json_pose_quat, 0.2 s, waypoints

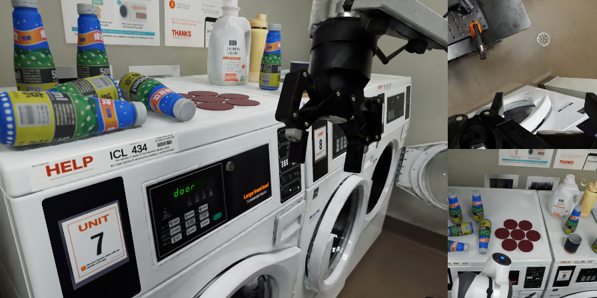R 327 91 5, -16 35 -92, 43 86 25, 85. Camera 202 432 145, 61 -72 -33, -75 -66 5
{"arm": {"position": [0.327, 0.091, 0.005], "rotation": [0.120, -0.207, -0.958, -0.158], "gripper": 0.085}}

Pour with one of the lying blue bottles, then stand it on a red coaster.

{"arm": {"position": [0.374, 0.106, 0.022], "rotation": [0.125, -0.290, -0.933, -0.171]}}
